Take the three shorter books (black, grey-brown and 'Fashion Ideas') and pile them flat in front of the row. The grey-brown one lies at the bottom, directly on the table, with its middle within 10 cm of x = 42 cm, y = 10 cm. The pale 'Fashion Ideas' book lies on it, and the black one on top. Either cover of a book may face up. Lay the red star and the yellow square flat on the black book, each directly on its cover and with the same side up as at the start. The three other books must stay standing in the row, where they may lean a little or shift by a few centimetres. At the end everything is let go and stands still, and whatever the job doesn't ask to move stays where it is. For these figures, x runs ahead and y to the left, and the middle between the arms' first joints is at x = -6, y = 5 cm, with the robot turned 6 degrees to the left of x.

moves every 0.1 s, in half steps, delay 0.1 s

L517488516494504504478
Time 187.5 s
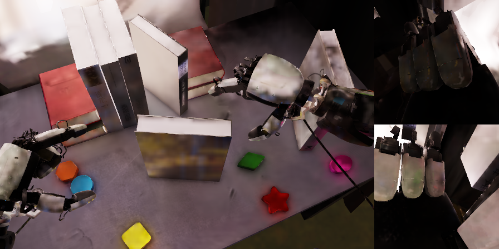C562 R524642333429563468567546442098 L452637304598504519485454588096

L534474533486508507478
L549454544481508514485
L557444545479508519494
L562438532477508525500
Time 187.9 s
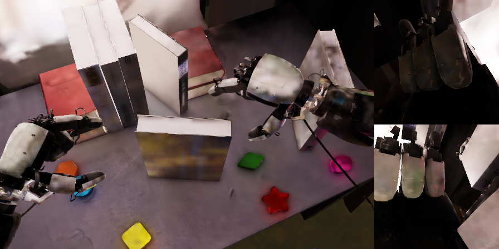C562 R524642333429563468567546442098 L460632311598516513494465594077

L562438522478506528500
L563448511483500532500
L565456505485496537500
L565468501489496532500
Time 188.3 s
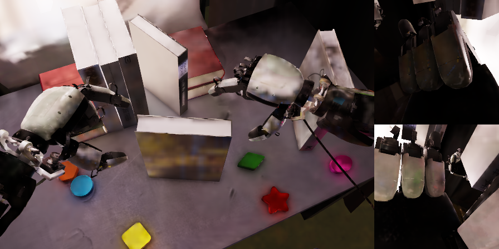C562 R524642333429563468567546442098 L472623314592538507501480598077

L557476504494496530500
L568484509494496534500
L579488513495496543500
L589486515500500548500
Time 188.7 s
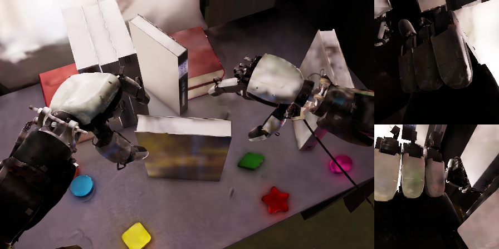C562 R524642333429563468567546442098 L481621316579561509500485599077

L596486514499502545500
L579488509500502537500
L566488503500502526500
L541492500499502513500
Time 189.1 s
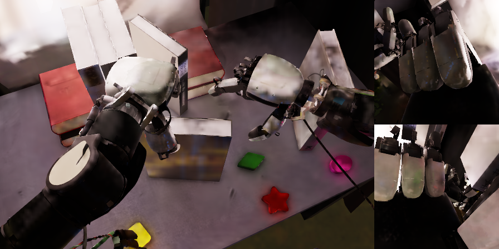C562 R524642333429563468567546442098 L494620318561579509503486599077

L522494500
L509496499
L504496500
L503496499
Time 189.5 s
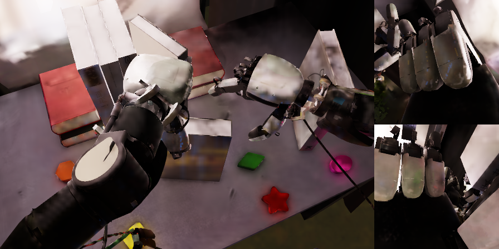C562 R524642333429563468567546442098 L496620318559580508504487599076

L503496499
hold
hold
hold
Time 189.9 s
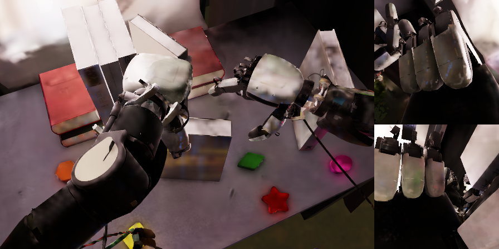C562 R524642333429563468567546442098 L496619318559580509504487599076

hold
L505514498
L510530498502502501500
L508542497
L504546495
L501536498
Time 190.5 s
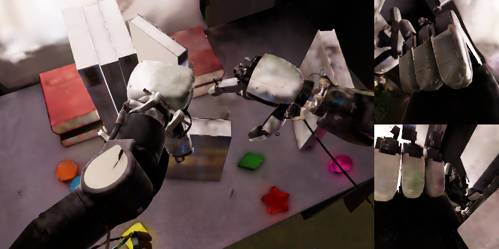C562 R524642333429563468567546442098 L497624318560580509504486599076

L499530497
L501518498499502502460
L501508498499502502460
L500502500500500500460
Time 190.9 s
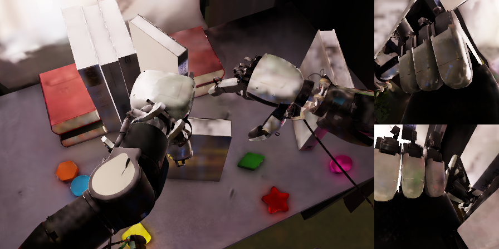C562 R524642333429563468567546442098 L497628318559580509504486599047

L500502500500500500466
L500502500500500500478
L500502500500500500481
L500502500500500500481
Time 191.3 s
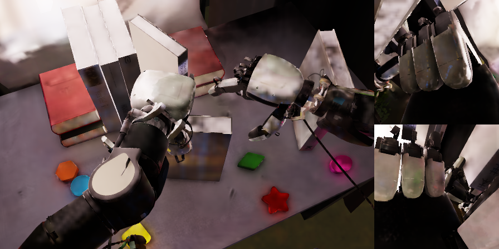C562 R524642333429563468567546442098 L497628318559580509504486599034

L500502500500500500481
L500482500
L498462499
L500466500
L503476503
L501490503
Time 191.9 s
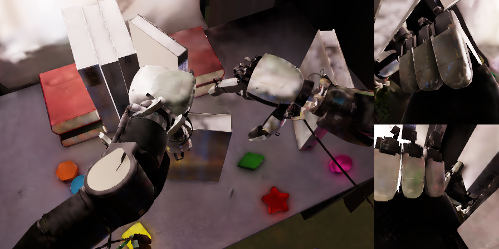C562 R524642333429563468567546442098 L497625317558581508505487599034

L501494503
L501492503
L501492503
L501494503
L500496500
